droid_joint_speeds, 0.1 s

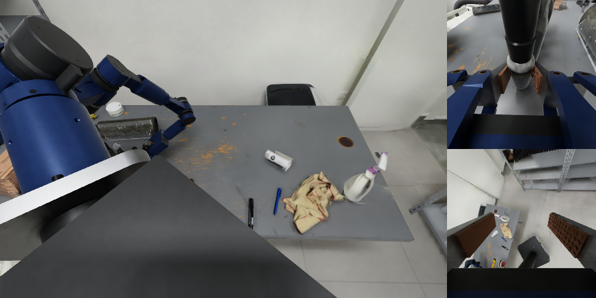R joints 98 -11 -121 -54 -139 -78, 254 -503 769, 59 2 -81, -51 -76 -39, 75. L joints 52 54 -38 98 -81 24, 195 734 60, -62 50 -61, 62 78 0, 31. Torso joints 281. Base. Head 40 51. Camera 6 39 871, 47 41 -78, 65 -76 -1

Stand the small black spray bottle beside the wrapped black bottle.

[0.00, 0.00, 0.00, 0.00, 0.00, 0.00, 0.00, 0.02, 0.09, 0.13, 0.00, 0.03, 0.03, 1.00, 0.000, 0.000, 0.000, 0.00, 0.00, 0.00]
